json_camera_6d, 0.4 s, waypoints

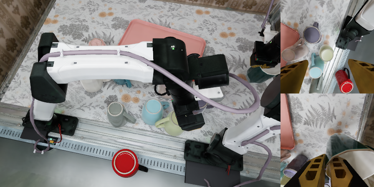R 413 -101 660, 3 34 94, 98 17 -9, 6. L 138 41 547, 34 42 84, 17 85 -50, 93. Camera 701, 0 -41 -91
{"right": {"position": [0.413, -0.101, 0.660], "rotation": [0.189, -0.926, 0.327, 0.982, 0.170, -0.089], "gripper": 0.006}, "left": {"position": [0.138, 0.041, 0.547], "rotation": [0.927, -0.306, -0.218, 0.166, 0.853, -0.495], "gripper": 0.093}}

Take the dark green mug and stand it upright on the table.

{"right": {"position": [0.409, -0.071, 0.682], "rotation": [0.200, -0.886, 0.419, 0.980, 0.183, -0.080], "gripper": 0.000}, "left": {"position": [0.128, 0.060, 0.576], "rotation": [0.986, -0.129, -0.105, 0.075, 0.908, -0.411], "gripper": 0.093}}
